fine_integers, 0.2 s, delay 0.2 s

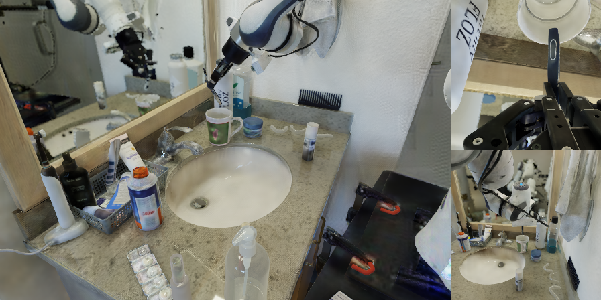R 723 -110 207, 56 19 -81, -37 93 -3, 13. Camera 97 570 502, 55 -66 -51, -77 -64 -1
72329,-10999,20666,-4900,24654,1121,1268

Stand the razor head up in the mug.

72035,-11012,18499,-5028,24621,948,47
